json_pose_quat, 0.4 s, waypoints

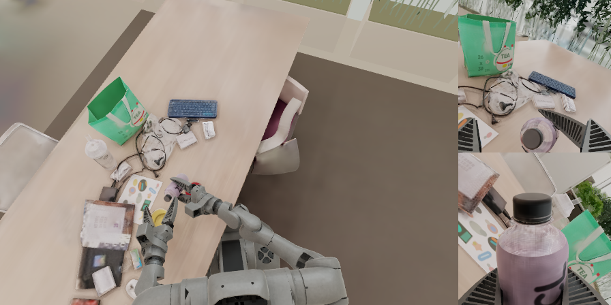R 462 226 161, 56 77 -31, 58 -11 81, 70. L 353 258 272, 93 -1 -37, 11 -95 30, 119. Camera -6 8 1378, 45 -3 -89, -10 -99 -2
{"right": {"position": [0.462, 0.226, 0.161], "rotation": [0.021, 0.455, 0.668, 0.589], "gripper": 0.070}, "left": {"position": [0.353, 0.258, 0.272], "rotation": [0.097, 0.818, 0.131, 0.552], "gripper": 0.119}}

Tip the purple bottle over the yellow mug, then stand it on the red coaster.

{"right": {"position": [0.478, 0.196, 0.151], "rotation": [-0.091, 0.539, 0.611, 0.573], "gripper": 0.029}}
